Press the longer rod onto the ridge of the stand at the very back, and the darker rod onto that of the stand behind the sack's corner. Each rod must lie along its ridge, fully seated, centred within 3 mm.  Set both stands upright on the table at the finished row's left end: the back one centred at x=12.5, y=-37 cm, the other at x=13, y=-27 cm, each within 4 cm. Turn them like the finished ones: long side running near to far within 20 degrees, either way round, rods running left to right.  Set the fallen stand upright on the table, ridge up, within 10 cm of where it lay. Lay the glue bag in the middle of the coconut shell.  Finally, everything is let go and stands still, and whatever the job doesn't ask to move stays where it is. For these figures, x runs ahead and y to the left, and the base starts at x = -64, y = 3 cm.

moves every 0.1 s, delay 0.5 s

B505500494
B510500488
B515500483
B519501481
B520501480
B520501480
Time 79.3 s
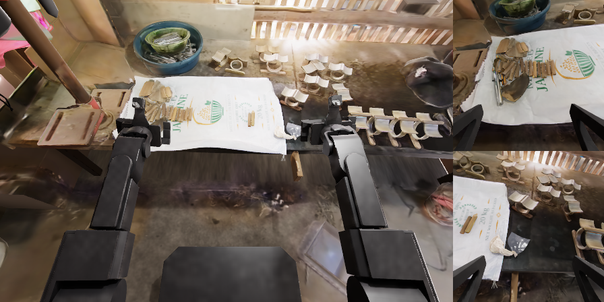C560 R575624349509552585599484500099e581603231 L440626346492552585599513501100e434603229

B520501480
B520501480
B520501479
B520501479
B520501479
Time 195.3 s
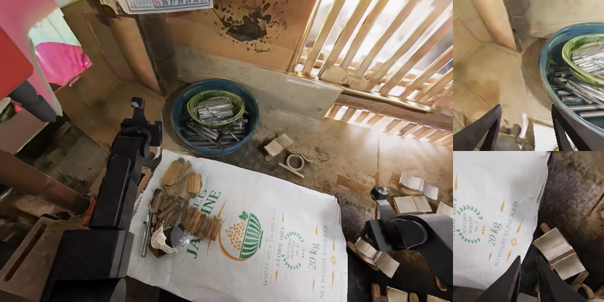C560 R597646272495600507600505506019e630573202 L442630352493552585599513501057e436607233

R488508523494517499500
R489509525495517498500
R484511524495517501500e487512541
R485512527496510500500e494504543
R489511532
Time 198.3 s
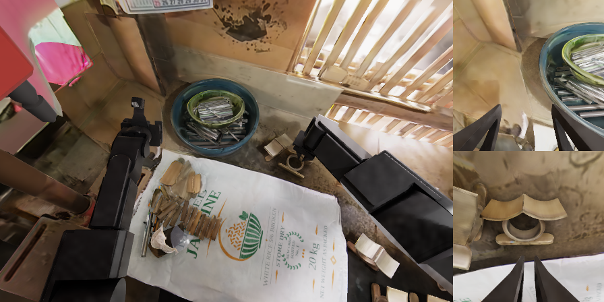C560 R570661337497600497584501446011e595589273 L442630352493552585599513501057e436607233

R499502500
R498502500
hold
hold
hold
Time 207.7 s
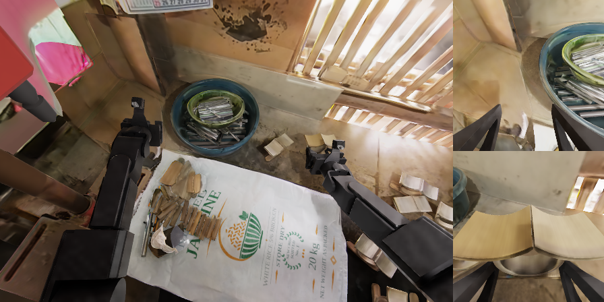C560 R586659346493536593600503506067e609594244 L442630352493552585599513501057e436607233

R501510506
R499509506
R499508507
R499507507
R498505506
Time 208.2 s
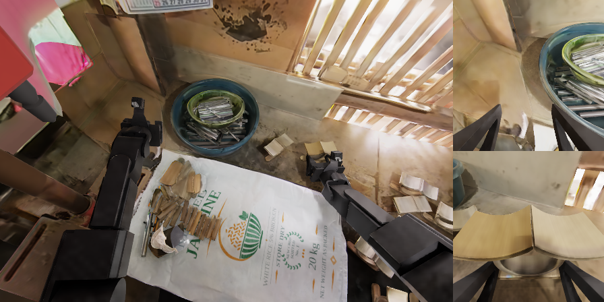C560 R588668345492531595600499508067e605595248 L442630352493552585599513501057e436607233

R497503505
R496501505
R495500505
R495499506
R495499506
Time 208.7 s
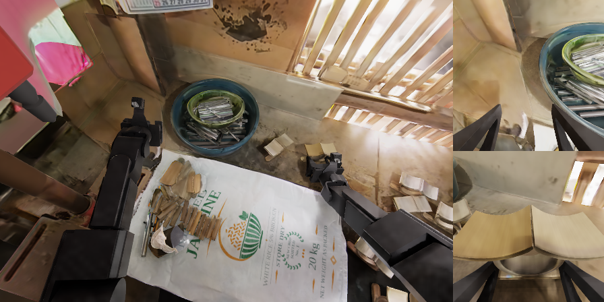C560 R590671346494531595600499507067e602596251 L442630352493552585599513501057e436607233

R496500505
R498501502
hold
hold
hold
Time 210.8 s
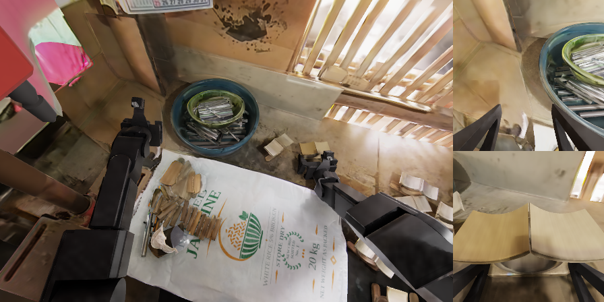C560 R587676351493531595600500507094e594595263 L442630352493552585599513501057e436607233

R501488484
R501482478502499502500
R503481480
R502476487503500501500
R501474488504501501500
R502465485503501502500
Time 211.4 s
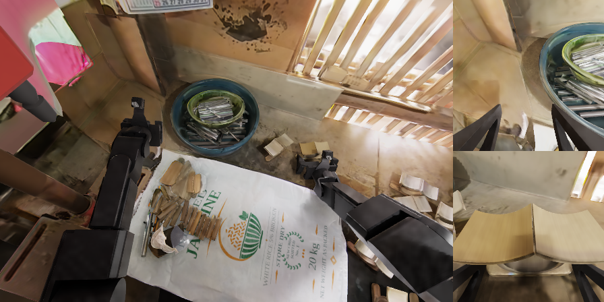C560 R586676349493533594600499508098e596596260 L442630352493552585599513501057e436607233

R503456483
R503444486503499501500
R501440489504499501500
R498458496504500502500e512493477
R497480500503500502500e502499489
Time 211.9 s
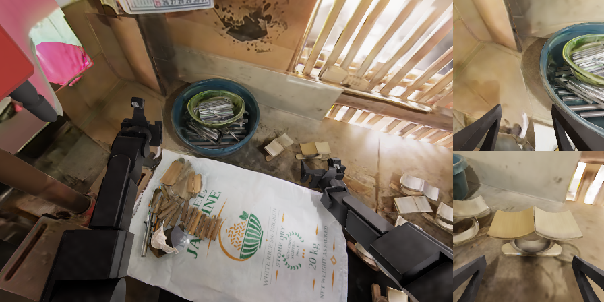C560 R587668339493533594600499508098e606596243 L442630352493552585599513501057e436607233

R501495502
hold
hold
hold
hold
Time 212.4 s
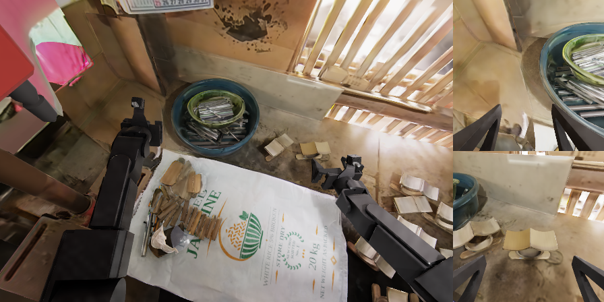C560 R588650332493532594600499508098e617591228 L442630352493552585599513501057e436607233

hold
hold
hold
hold
hold
hold
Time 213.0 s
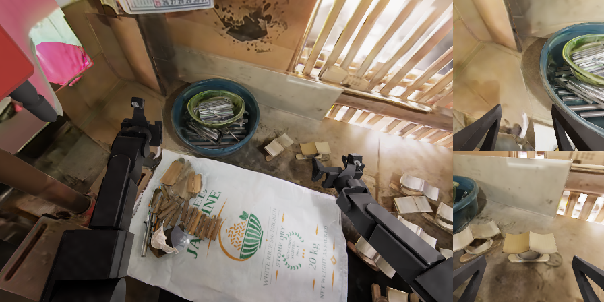C560 R588649332493531595600500508098e616591228 L442630352493552585599513501057e436607233

hold
hold
hold
hold
hold
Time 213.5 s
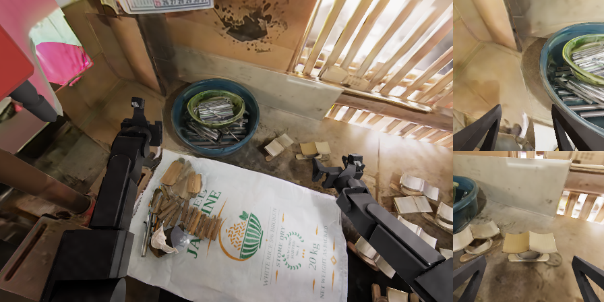C560 R588649332493531595600500507098e616591228 L442630352493552585599513501057e436607233

hold
hold
hold
hold
hold
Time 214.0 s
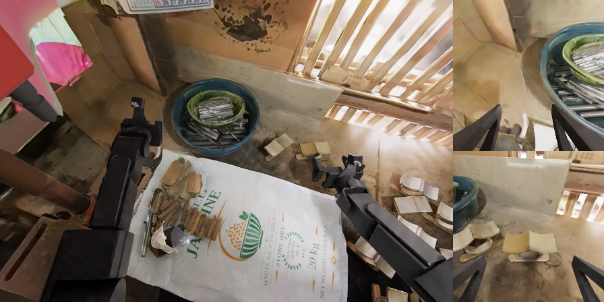C560 R588649332493531595600500507098e616591228 L442630352493552585599513501057e436607233

done
